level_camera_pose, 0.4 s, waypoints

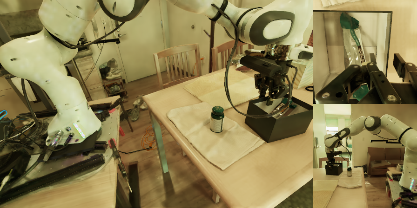R 377 367 507, -2 100 0, -20 -1 98, 34. Camera 462, -8 54 84, 99 14 0
R594592377498600500480499598034

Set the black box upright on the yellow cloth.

R595592377500600500480500598034
